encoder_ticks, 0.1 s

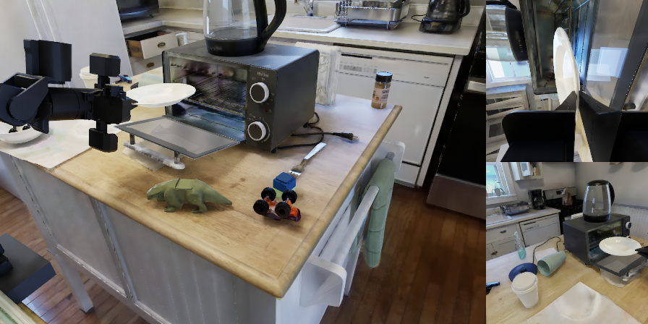R joints 1 68 24 24 0 90, 365 7 148, 94 2 -34, -34 -1 -94, 1. Camera -68 -550 405, 71 46 -53, 52 -85 -4
2057,2819,2322,2321,2046,3069,1

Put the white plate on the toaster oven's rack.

1986,2768,2305,2293,2047,3067,0
